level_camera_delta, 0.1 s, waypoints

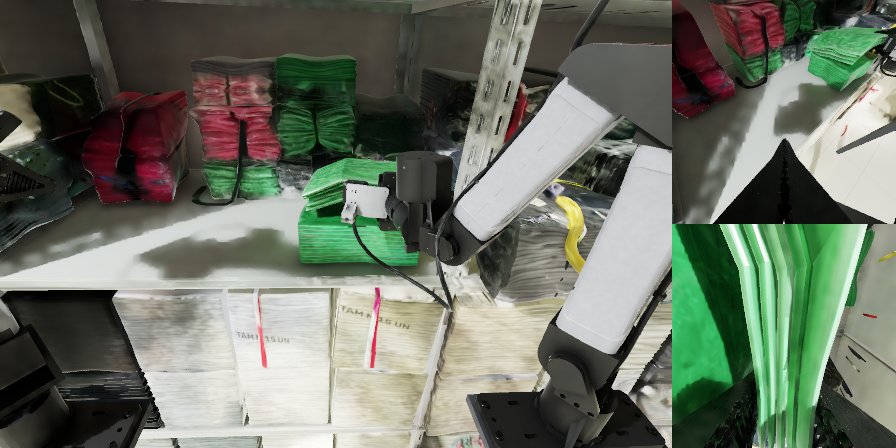R 105 257 603, -11 11 99, 1 -99 11, 38. L -441 214 483, 55 49 68, 78 0 -63, 0. Camera 413, 1 49 87, 100 -2 0

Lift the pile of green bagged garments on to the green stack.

R496534494490495494462 L501501499499501501500
